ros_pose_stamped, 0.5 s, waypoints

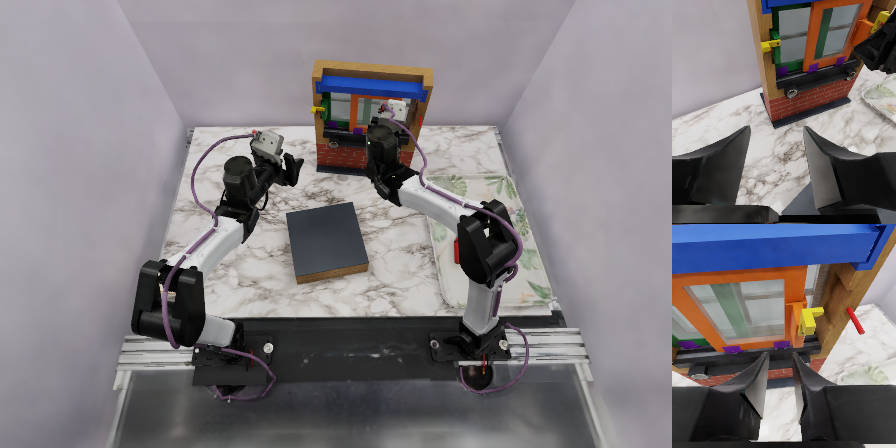R 520 -105 248, 97 -23 -9, -23 -97 1, 24. L 432 152 254, 87 -49 -3, -49 -87 0, 60. Camera -167 47 949, 50 -1 -87, -2 -100 0
right_pose: {position: {x: 0.5202, y: -0.1050, z: 0.2481}, orientation: {x: 0.734, y: -0.083, z: 0.669, w: 0.084}}
right_gripper: {position: 0.0243}
left_pose: {position: {x: 0.4322, y: 0.1516, z: 0.2542}, orientation: {x: 0.695, y: -0.183, z: 0.672, w: 0.179}}
left_gripper: {position: 0.0597}

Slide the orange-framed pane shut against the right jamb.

right_pose: {position: {x: 0.5440, y: -0.1141, z: 0.2435}, orientation: {x: 0.732, y: -0.119, z: 0.664, w: 0.099}}
right_gripper: {position: 0.0000}
left_pose: {position: {x: 0.4322, y: 0.1514, z: 0.2541}, orientation: {x: 0.696, y: -0.184, z: 0.671, w: 0.176}}
left_gripper: {position: 0.0596}
